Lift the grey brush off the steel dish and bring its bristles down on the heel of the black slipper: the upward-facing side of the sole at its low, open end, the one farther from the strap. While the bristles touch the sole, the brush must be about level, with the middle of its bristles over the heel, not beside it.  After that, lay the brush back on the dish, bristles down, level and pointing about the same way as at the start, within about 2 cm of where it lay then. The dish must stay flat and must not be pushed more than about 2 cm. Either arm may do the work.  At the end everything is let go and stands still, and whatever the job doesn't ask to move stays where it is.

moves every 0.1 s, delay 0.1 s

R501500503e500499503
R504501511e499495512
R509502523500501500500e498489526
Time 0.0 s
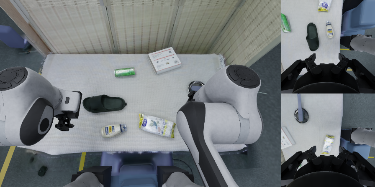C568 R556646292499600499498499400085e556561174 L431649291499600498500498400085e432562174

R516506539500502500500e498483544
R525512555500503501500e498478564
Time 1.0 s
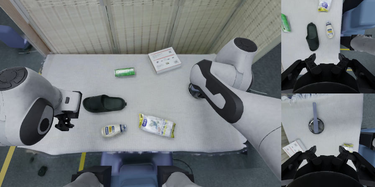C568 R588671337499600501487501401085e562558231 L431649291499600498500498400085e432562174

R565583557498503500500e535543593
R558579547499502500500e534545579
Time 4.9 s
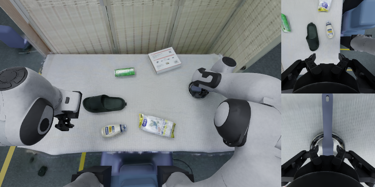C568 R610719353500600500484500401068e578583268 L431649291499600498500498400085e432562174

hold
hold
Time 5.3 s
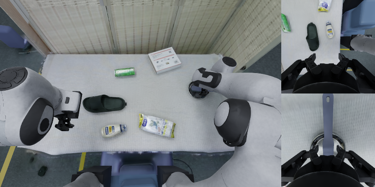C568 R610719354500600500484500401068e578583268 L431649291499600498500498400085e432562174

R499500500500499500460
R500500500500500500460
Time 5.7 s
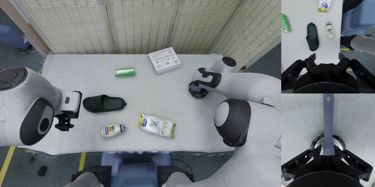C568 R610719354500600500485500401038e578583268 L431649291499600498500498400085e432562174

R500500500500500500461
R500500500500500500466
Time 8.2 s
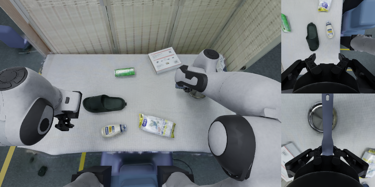C568 R574702350497600500488499401032e564570257 L431649291499600498500498400085e432562174

R464493483500500497490
R459493482500500497490
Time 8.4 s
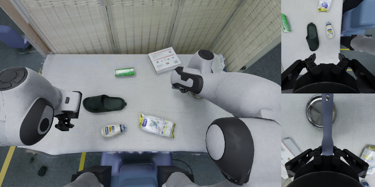C568 R569702350497600500489499401032e562569256 L431649291499600498500498400085e432562174

R469493484500500497490
R467493484500500497490
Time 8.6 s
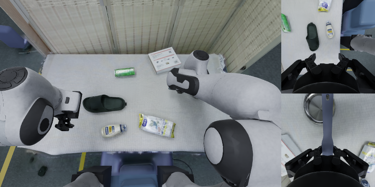C568 R561702348497600499490499401032e560568255 L431649291499600498500498400085e432562174

R466493484501501497490
R461494483501501497490
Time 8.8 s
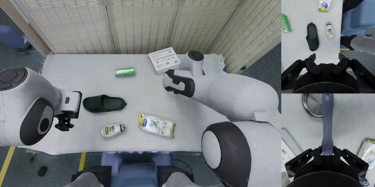C568 R556702347497600499490499400032e559568254 L431649291499600498500498400085e432562174

R470494484501501497490
R468494484500500497490
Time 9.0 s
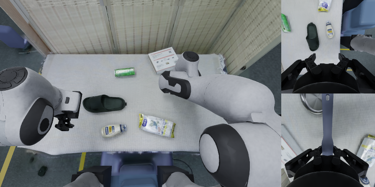C568 R551702347497600499491499400032e558568254 L431649291499600498500498400085e432562174

R466494484500500497490
R461494484501500497490
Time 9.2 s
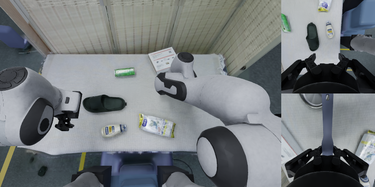C568 R546702346497600499491499400032e556567254 L431649291499600498500498400085e432562174

R471494485501501497490
R469494485501501497490
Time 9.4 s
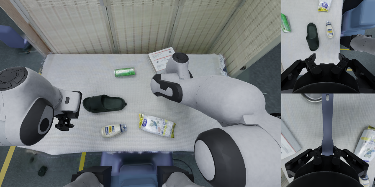C568 R540702345497600499492499400032e554567253 L431649291499600498500498400085e432562174

R468494484501501497490
R462494484501500497490
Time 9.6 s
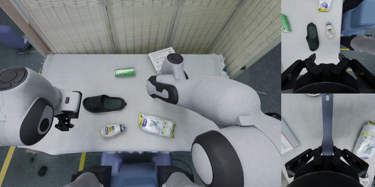C568 R534702343497600499492499400032e553567253 L431649291499600498500498400085e432562174

R472495486501500497490
R469495486501500497490
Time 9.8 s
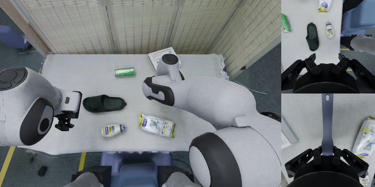C568 R529702342497600499493499400032e551567253 L431649291499600498500498400085e432562174

R468495486501501497490
R463495486501501497490
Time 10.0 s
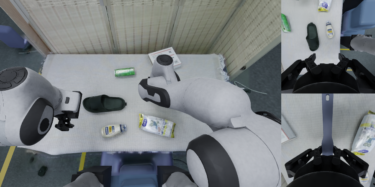C568 R522702341497600499493499400032e549567253 L431649291499600498500498400085e432562174

R472495488501501497490
R470495488501500497490
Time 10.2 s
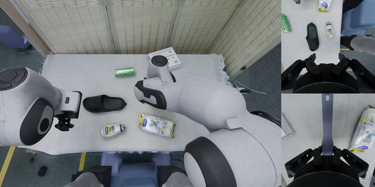C568 R518702340497600499494499400032e548567252 L431649291499600498500498400085e432562174

R468495490501500497490
R462496490501501497490
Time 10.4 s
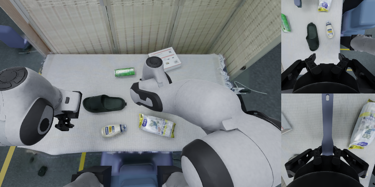C568 R513701338498600499495499400032e547567252 L431649291499600498500498400085e432562174

R471496492501501497490
R468497492501501497490
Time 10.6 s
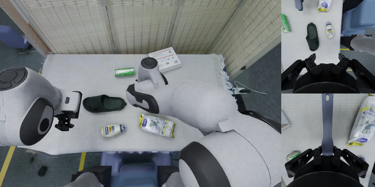C568 R507701337497600500495499400032e545567252 L431649291499600498500498400085e432562174

R467499493500501497490
R461500493500501497490
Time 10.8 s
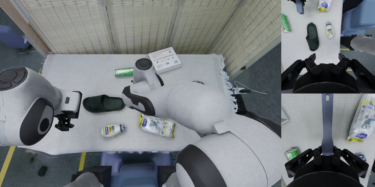C568 R502700336497600500495500400032e544567251 L431649291499600498500498400085e432562174

R471500495500501497490
R469501494499501497490
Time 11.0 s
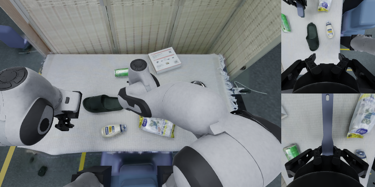C568 R495700335497600501496500400032e542567252 L431649291499600498500498400085e432562174

R467501494499501496490
R462501493499501496490
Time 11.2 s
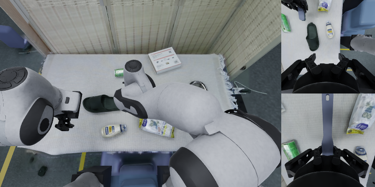C568 R491700335497600501496501400032e540568252 L431649291499600498500498400085e432562174

R457502491499500496490
R457503491499500496490
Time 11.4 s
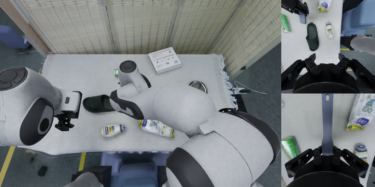C568 R484700333497600501496501400032e538569253 L431649291499600498500498400085e432562174

R463504492499501496490
R470506495499502496490
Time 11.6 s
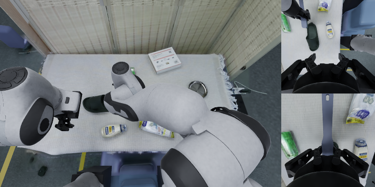C568 R475701332496600501497501400032e535571254 L431649291499600498500498400085e432562174

R478507497499502496490
R484507498499502496490
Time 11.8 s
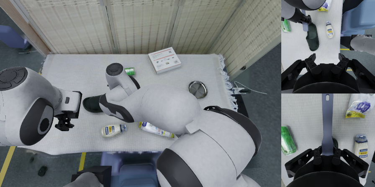C568 R471702331496600501497500400032e534572255 L431649291499600498500498400085e432562174

R488506498499502495490
R492505498499501495490
